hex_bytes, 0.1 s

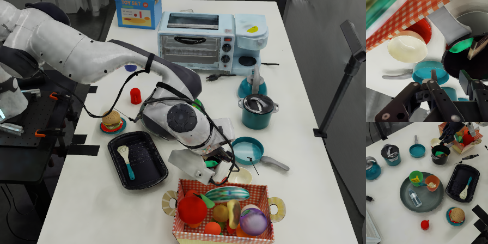R 114 857 770, 34 84 43, -78 0 62, 40. Camera 975, 0 68 73, 100 -1 0

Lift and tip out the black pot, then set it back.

82D7F285A8008008008B1
